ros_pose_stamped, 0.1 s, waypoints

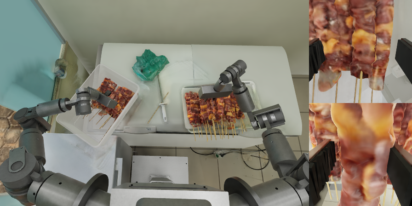R 489 -279 183, -1 0 -100, 11 -99 0, 41. L 471 321 164, 18 -25 -95, -52 -85 13, 64. Camera 72 42 1310, 32 1 -95, 2 -100 0
right_pose: {position: {x: 0.4886, y: -0.2787, z: 0.1833}, orientation: {x: -0.998, y: -0.057, z: 0.003, w: 0.002}}
right_gripper: {position: 0.0407}
left_pose: {position: {x: 0.4707, y: 0.3208, z: 0.1640}, orientation: {x: 0.954, y: -0.258, z: 0.119, w: 0.099}}
left_gripper: {position: 0.0643}

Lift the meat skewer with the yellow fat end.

right_pose: {position: {x: 0.4890, y: -0.2246, z: 0.2310}, orientation: {x: -0.999, y: -0.051, z: 0.004, w: 0.001}}
right_gripper: {position: 0.0344}
left_pose: {position: {x: 0.4877, y: 0.3292, z: 0.2372}, orientation: {x: 0.953, y: -0.270, z: 0.129, w: 0.038}}
left_gripper: {position: 0.0636}
